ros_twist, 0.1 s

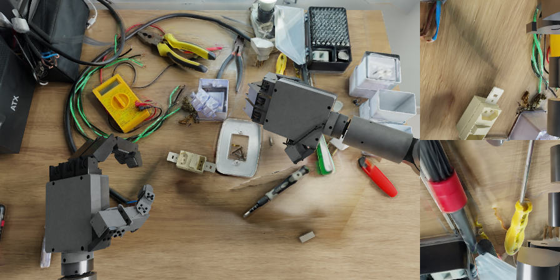R 571 -213 38, 48 -24 -84, -71 -67 -21, 28, tips -59 -72 132, -65 -106 129, -41 -123 129, -5 -90 65. L 402 67 116, 28 -63 -73, 87 49 -9, 36, tips -58 86 125, -61 127 121, -39 153 127, -11 105 32. Camera 294 -68 619, 33 2 -94, 1 -100 -2

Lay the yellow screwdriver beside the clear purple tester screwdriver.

right_twist: {linear: {x: 0.015, y: 0.006, z: 0.006}, angular: {x: -0.06, y: -0.03, z: 0.03}}
right_gripper: {position: 0.030}
right_thumb: {thumb_x: 0.000, thumb_y: 0.000, thumb_z: 0.000}
right_index: {index_x: 0.000, index_y: 0.000, index_z: 0.000}
right_middle: {middle_x: 0.000, middle_y: 0.000, middle_z: 0.000}
right_ring: {ring_x: 0.000, ring_y: 0.000, ring_z: 0.000}
left_twist: {linear: {x: 0.000, y: 0.000, z: 0.000}, angular: {x: 0.00, y: 0.00, z: 0.00}}
left_gripper: {position: 0.036}
left_thumb: {thumb_x: 0.000, thumb_y: 0.000, thumb_z: 0.000}
left_index: {index_x: 0.000, index_y: 0.000, index_z: 0.000}
left_middle: {middle_x: 0.000, middle_y: 0.000, middle_z: 0.000}
left_ring: {ring_x: 0.000, ring_y: 0.000, ring_z: 0.000}
